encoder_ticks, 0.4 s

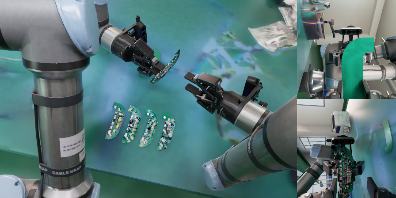R joints -58 -118 -149 73 118 82, 407 -60 195, 48 85 -22, -10 -19 -98, 51. L joints -81 -130 -91 -152 39 100, 432 27 186, -49 -86 14, 7 12 99, 32. Camera -2 3 861, 44 5 -89, 20 -98 4
1390,707,351,2874,3385,2986,51,1125,572,1017,313,2494,3181,32

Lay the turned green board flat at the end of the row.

1388,687,370,2908,3386,3010,51,1111,571,1011,283,2485,3214,17
